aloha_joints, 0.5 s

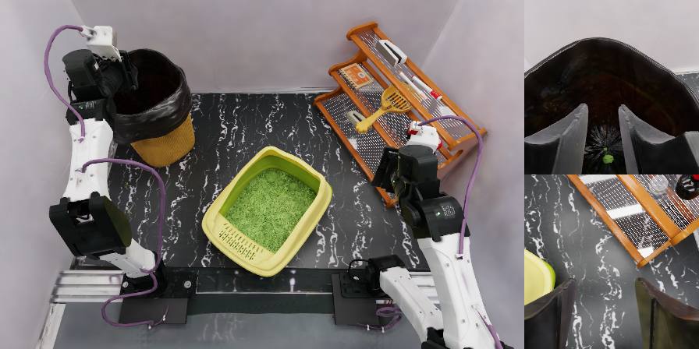R joints 11 41 59 -52 18 14, 221 -310 273, 83 -18 -53, -22 -98 0, 55. L joints 12 89 90 -12 16 4, 483 368 366, 98 -7 -19, -7 -100 0, 31. Camera -185 3 956, 50 1 -86, 1 -100 -1
[0.217, 1.559, 1.573, -0.212, 0.286, 0.076, 0.35, 0.185, 0.723, 1.021, -0.906, 0.317, 0.244, 0.64]

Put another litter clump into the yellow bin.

[-0.010, 1.382, 1.495, -0.376, 0.359, 0.122, 0.58, 0.185, 0.723, 1.021, -0.906, 0.317, 0.244, 0.64]
